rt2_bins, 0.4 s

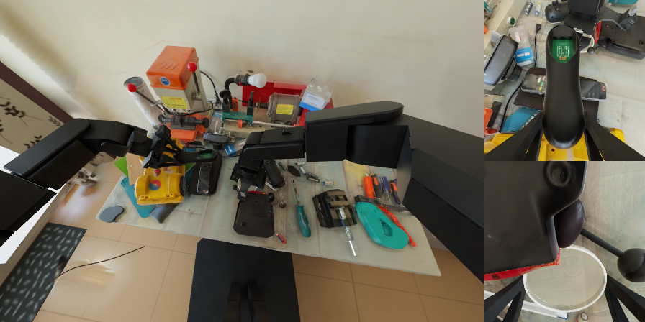R 443 -5 16, -5 3 -100, 29 96 1, 79. L 472 226 159, 7 -69 -72, -99 -11 0, 42. Base. Camera 216 25 594, 49 -1 -87, 0 -100 1

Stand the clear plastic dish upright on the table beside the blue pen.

0 128 125 126 127 129 127 65 128 128 128 128 128 128 176 128 128 128
